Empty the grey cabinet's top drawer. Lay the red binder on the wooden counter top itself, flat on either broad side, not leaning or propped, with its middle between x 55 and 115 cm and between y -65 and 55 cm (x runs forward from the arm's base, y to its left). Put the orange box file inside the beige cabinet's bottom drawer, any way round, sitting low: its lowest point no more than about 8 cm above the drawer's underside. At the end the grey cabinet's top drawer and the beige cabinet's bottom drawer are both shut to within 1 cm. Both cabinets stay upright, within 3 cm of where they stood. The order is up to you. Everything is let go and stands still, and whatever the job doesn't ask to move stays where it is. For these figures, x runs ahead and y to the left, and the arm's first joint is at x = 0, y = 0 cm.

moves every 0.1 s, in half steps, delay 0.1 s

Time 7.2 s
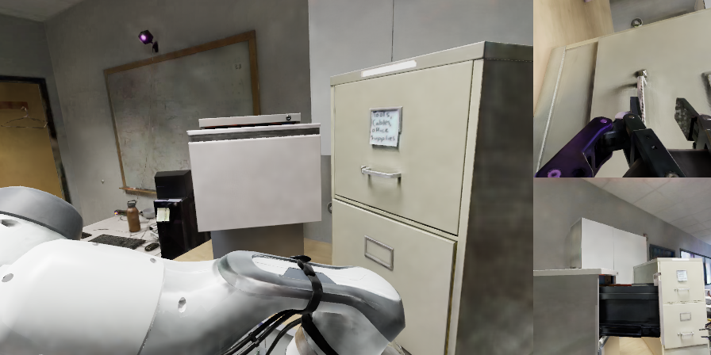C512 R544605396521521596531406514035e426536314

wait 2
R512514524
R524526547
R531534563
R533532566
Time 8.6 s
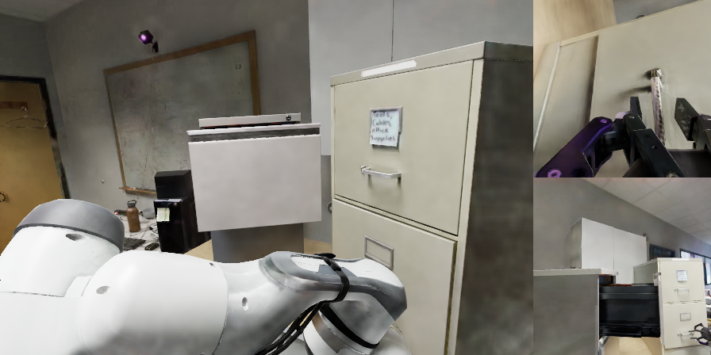C512 R551612412520523595533407515035e438542317

R512502516
R512502516
R509502511
R507502504
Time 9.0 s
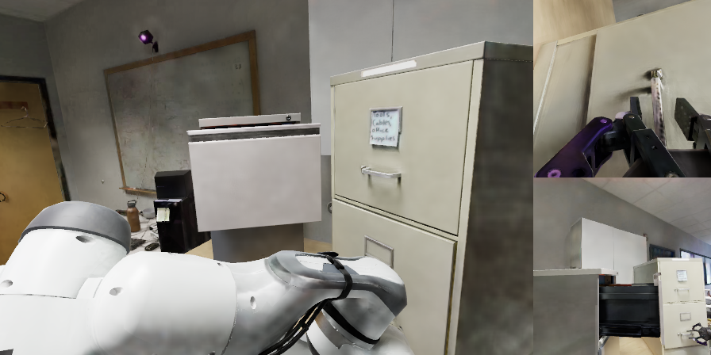C512 R552612414520523595533407515035e440542317

R504500499
R505500497
R503498497
hold
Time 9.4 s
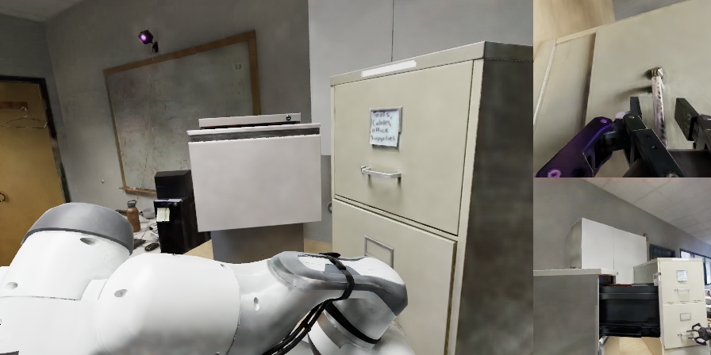C512 R553612415521522595532406515035e441543317

hold
hold
hold
R498500501500500500465
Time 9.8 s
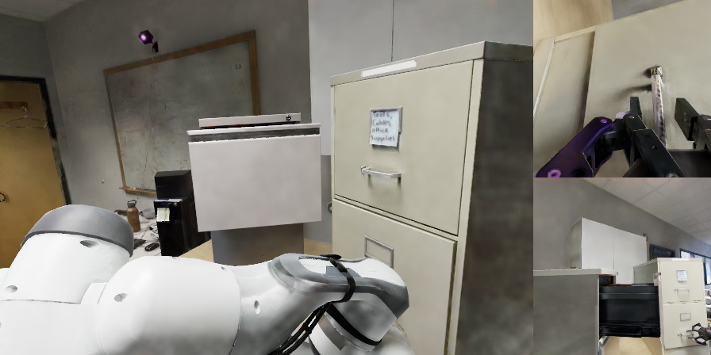C512 R553612414521522595531406515035e441543317

R498500501500500500465
R498500501500500500468
R498500501500500500477
R498500501500500500485
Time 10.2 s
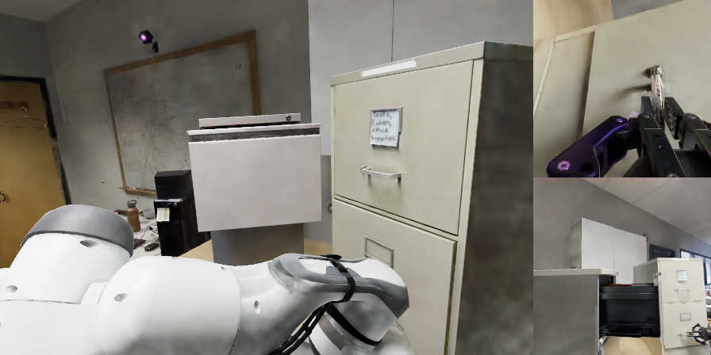C512 R553612414521522595531406515013e441543317

R498500501500500500488
R498500501500500500488
R498500501500500500488
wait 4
R474500488
R450500477
R423500463
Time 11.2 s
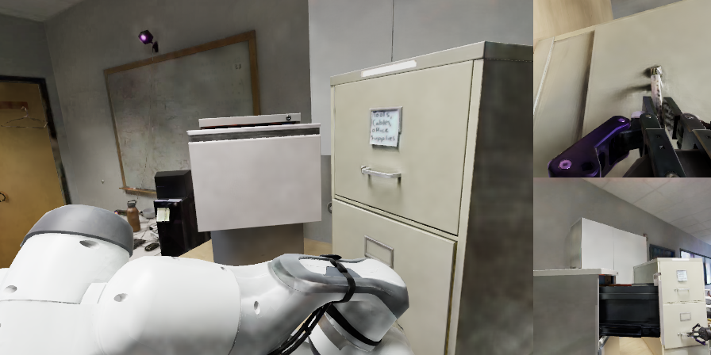C512 R553612414521521595530406514012e440543316

R398500451
R387500446
R380500442
R376500441497496503490
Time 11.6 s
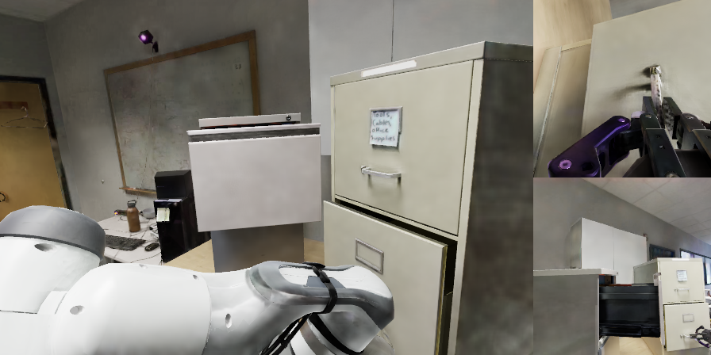C512 R545612410523520595530405513012e433542313

R379500444496494505490
R377500443496494505490
R379500444496494505490e390450513
R383500445496494505490e391454518
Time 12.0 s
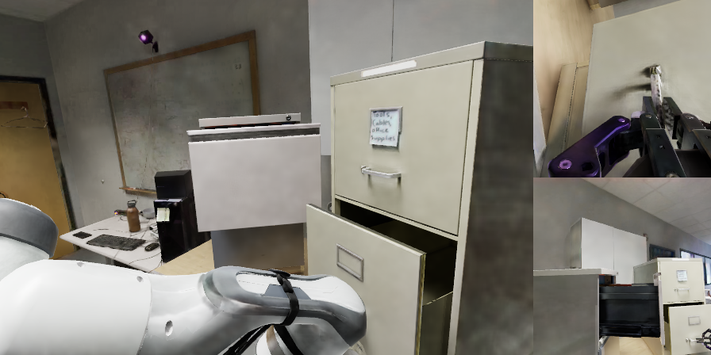C512 R532612404523520595529405513012e420538311

R381500444496494505490
R379500444499494504490
R381500444499494504490
R381500444499492504490
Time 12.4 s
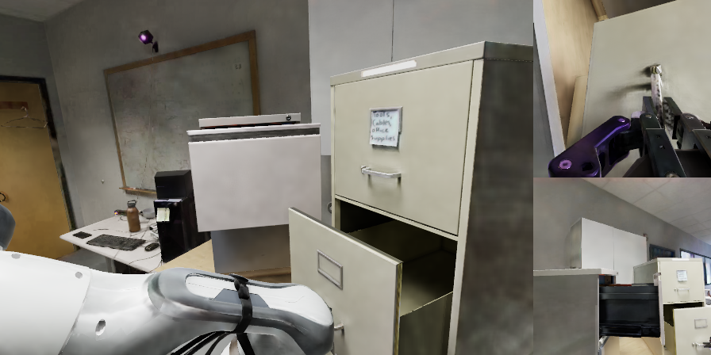C512 R519612397524521595530405513012e406534311

R381498444499492504490
R384498447499492504490
R382498447501492504490
R382498447501492504490
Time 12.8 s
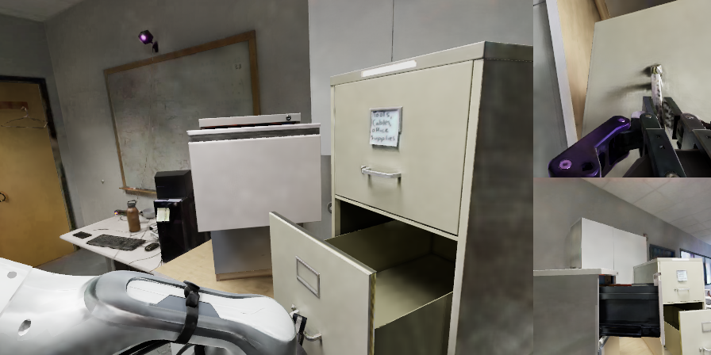C512 R506612391524522595529405514012e392531314

R384498447501494504490
R382498447500494506490
R384498447500494506490
R389498451502494507490
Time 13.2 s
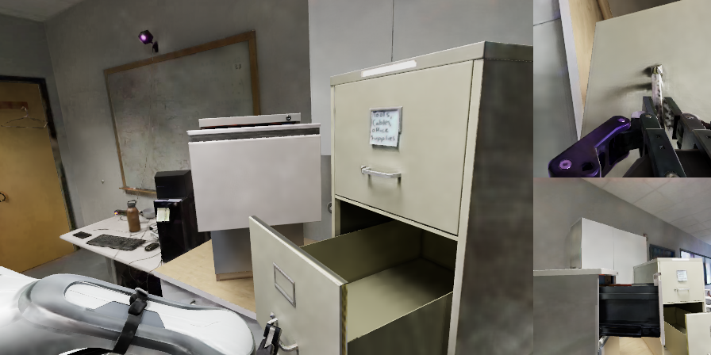C512 R493612385524522595528405515012e379530319

R411498461502494507490
R420498466502496507490
R429498471502496509490
R433498472502496509490e453500538
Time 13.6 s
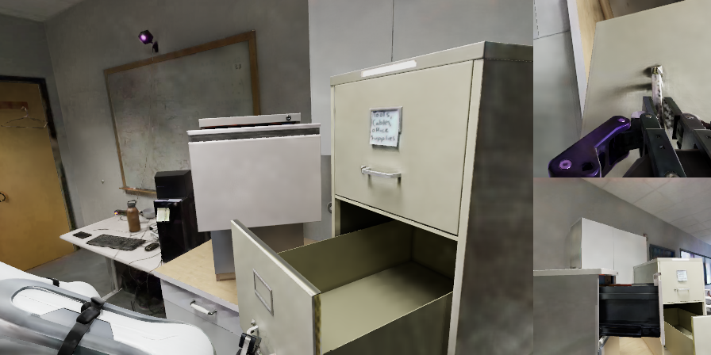C512 R483612380523522595527405515012e369530325

R437498473502496509490e460498538
R442498477502496509490
R448498478502494509490
R449498481502494509490
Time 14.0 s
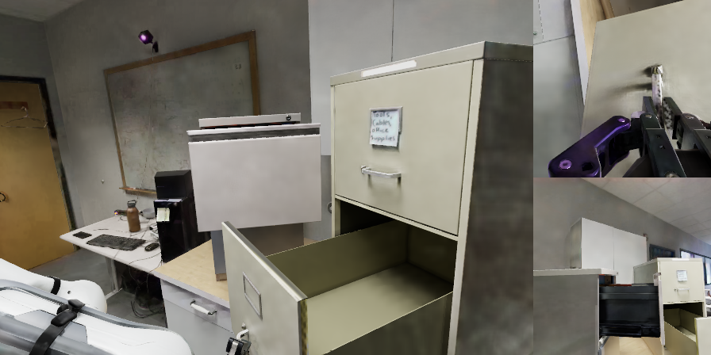C512 R478612378524522595527405515012e365529328

R451498482502494509490
R451498482502494509490
R451498482502494509490
R457498483502494509490
